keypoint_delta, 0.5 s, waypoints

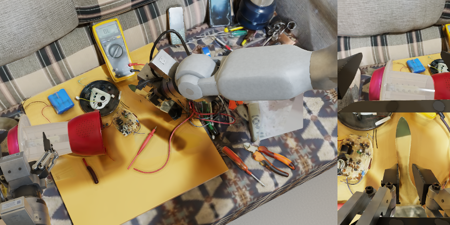R -57 1016 490, -40 88 27, 55 0 83, 20. L -331 838 295, -30 30 90, 95 2 31, 98. Camera 1076, 0 92 39, 100 0 0

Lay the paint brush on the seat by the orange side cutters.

R498490496510501513491501484
